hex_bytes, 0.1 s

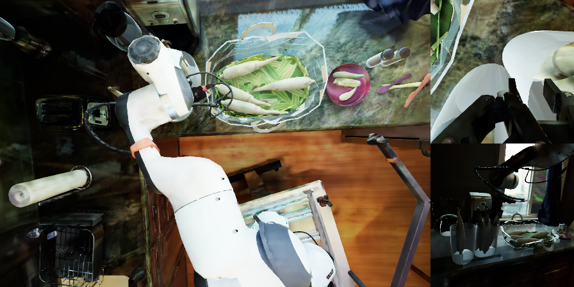R -191 696 141, -6 100 -7, -83 -9 -55, 35. Camera 1066, -7 100 -6, 100 7 0

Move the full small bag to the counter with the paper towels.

7FC7FE8228008008009A0
